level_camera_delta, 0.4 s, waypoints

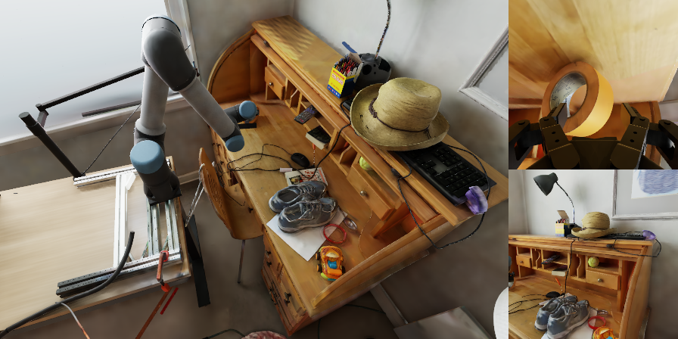R -52 863 1075, -10 67 73, -99 -2 -12, 64. Camera 1139, 0 78 63, 100 0 0

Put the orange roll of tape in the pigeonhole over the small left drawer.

R476481509496566500508
